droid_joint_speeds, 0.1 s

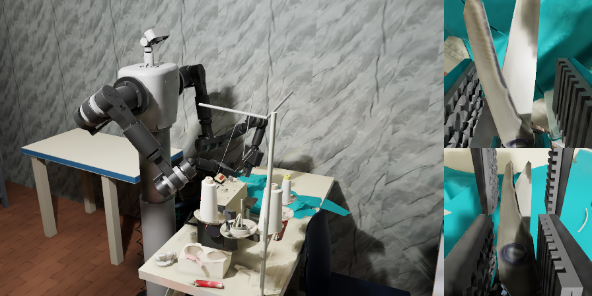R joints -53 97 147 80 -36 -61 -77, 379 174 159, 61 67 -43, 74 -67 0, 18. L joints -105 -103 116 -104 -18 126 -82, 414 208 151, -23 -25 -94, 69 -72 3, 31. Camera 953 -1610 984, -33 88 -34, 94 35 0

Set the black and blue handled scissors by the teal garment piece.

[0.00, 0.00, 0.00, 0.00, 0.00, 0.01, 0.00, 0.99, -0.02, -0.01, -0.01, 0.06, -0.02, 0.00, -0.02, 1.00]
